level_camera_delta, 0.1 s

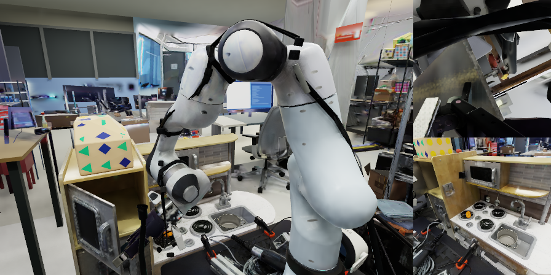R -255 501 525, -72 54 -44, 24 -40 -89, 84. Camera 769, 0 26 97, 100 0 0

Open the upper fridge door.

R499498494498499501499
